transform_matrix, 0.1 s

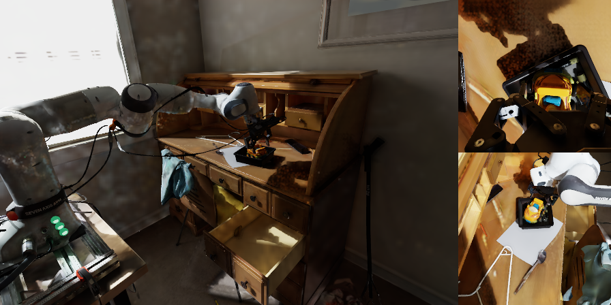R 847 -220 420, 28 -7 -96, -87 39 -29, 77. Camera -43 -804 847, 69 62 -38, 65 -76 -6
matrix: -0.397 -0.874 0.282 0.847 -0.917 0.393 -0.073 -0.220 -0.047 -0.287 -0.957 0.420; gripper: 0.077

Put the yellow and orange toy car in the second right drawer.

matrix: -0.392 -0.877 0.278 0.846 -0.919 0.388 -0.074 -0.218 -0.043 -0.285 -0.958 0.419; gripper: 0.076
